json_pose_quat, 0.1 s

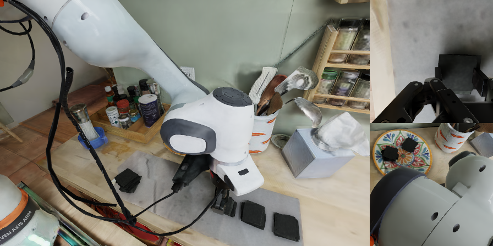R 318 -456 29, 0 1 -100, 99 11 0, 45. Camera 34 -536 524, 68 44 -58, 49 -87 -7
{"arm": {"position": [0.318, -0.456, 0.029], "rotation": [0.004, -0.667, -0.745, -0.001], "gripper": 0.045}}

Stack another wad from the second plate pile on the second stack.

{"arm": {"position": [0.322, -0.462, 0.025], "rotation": [0.001, -0.667, -0.745, -0.002], "gripper": 0.034}}
